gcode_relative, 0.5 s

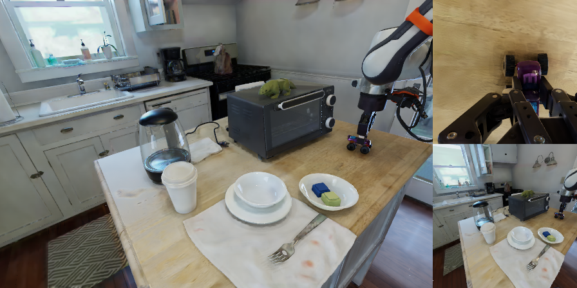R 507 -318 43, -1 0 -100, -15 99 0, 25. Camera 297 481 413, 71 -53 -47, -62 -78 -7

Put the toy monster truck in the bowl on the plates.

G91 G1 X18.2 Y101.7 Z34.7 A0.0 B0.0 C0.0 S0.0
